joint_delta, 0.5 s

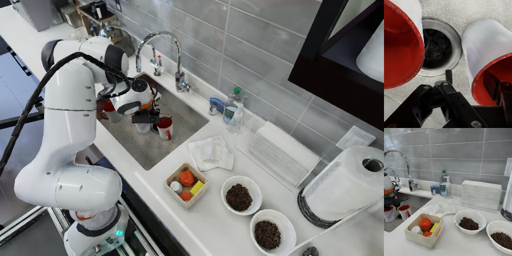R joints 41 46 6 -118 55 180 -60, 443 392 84, 14 23 -96, -75 66 5, 46. Camera 76 -370 1047, 41 45 -79, 74 -68 0

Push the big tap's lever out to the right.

R485369490405503465494499
